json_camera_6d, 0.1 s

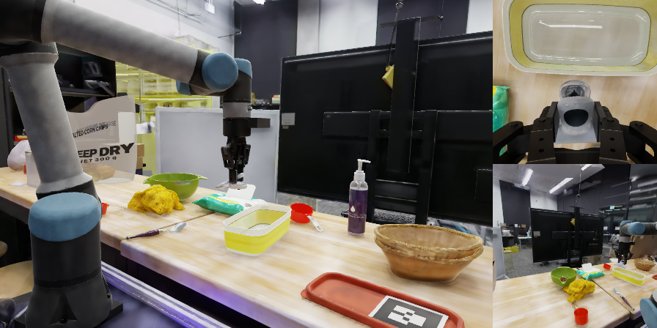R -27 32 891, -1 99 12, -42 11 -90, 31. Camera 308, 2 -99 -13
{"arm": {"position": [-0.027, 0.032, 0.891], "rotation": [0.909, 0.064, -0.412, -0.417, 0.107, -0.903], "gripper": 0.031}}

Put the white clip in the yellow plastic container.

{"arm": {"position": [0.022, 0.057, 0.808], "rotation": [0.898, 0.066, -0.435, -0.440, 0.106, -0.892], "gripper": 0.000}}
